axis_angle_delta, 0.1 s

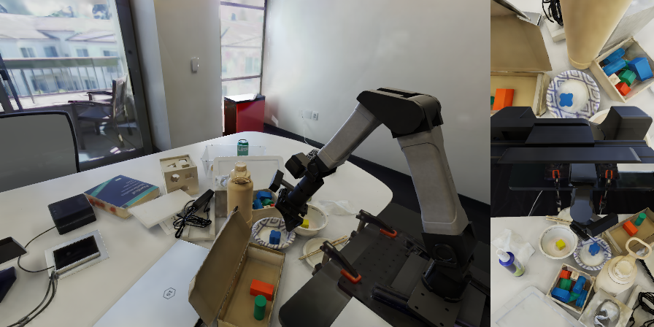R 386 -7 87, 39 27 -88, 53 -85 -3, 49. Camera 45 524 637, 65 -60 -47, -67 -74 3

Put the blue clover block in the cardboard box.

position: 0.8 1.1 0.4; rotation: 0.14 -0.81 -0.58 2.9; gripper: 5.1
